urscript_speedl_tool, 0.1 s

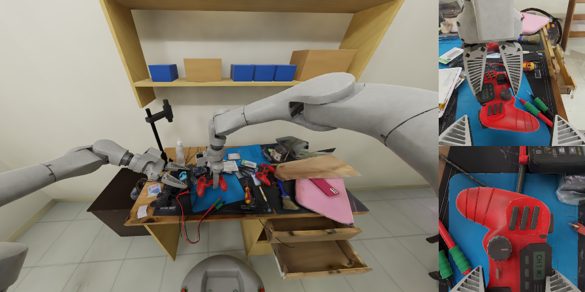R -32 562 446, -8 100 -1, -28 -2 96, 65. L -167 479 403, 83 55 8, 8 2 -100, 89. Base. Camera 647, 0 58 81, 100 0 0

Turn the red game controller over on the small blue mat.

speedl(in_tool([-0.015, -0.017, -0.046, -0.27, 0.87, 0.24]), a=5) # right
rq_move(139) # right
speedl(in_tool([0.000, 0.000, 0.000, 0.00, 0.00, 0.00]), a=5) # left
rq_move(63) # left
set_base([0.000, 0.000, 0.00])
